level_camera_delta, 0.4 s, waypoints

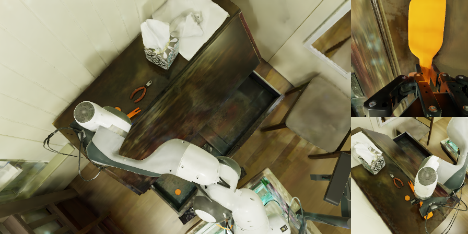R -288 1155 157, 0 100 -1, -58 1 81, 20. Camera 1576, 0 98 18, 100 0 0

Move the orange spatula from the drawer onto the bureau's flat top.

R498505500500500501480
